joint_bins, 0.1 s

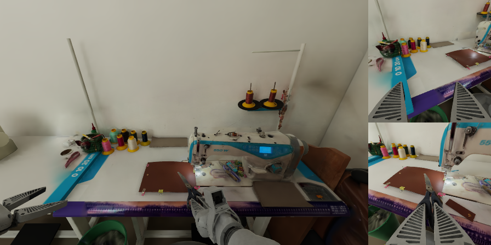R joints -107 -15 -28 -157 6 -61 -18, 243 -24 62, 78 27 -56, 33 -95 -1, 17. L joints 123 33 -55 -110 -35 17 -56, 230 489 109, 80 -37 -47, -42 -91 0, 119. Base. Camera -123 24 582, 89 0 -45, 0 -100 0

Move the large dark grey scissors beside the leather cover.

132 129 125 130 128 126 128 0 128 128 128 128 128 128 128 253 128 128 128
